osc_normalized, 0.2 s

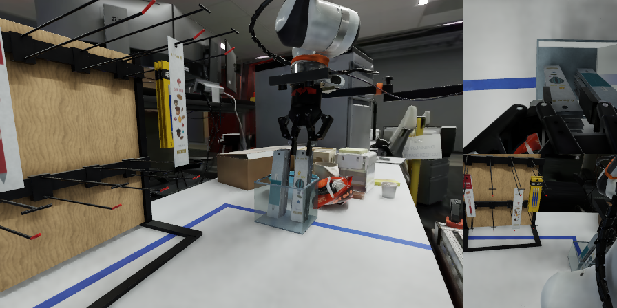R 364 -194 190, 0 23 -97, 100 -5 -1, 33. Camera 191 398 267, 54 -83 -13, -84 -54 -2

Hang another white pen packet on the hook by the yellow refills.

[0.004, -0.005, 0.224, 0.000, 0.000, 0.000, 1.00]
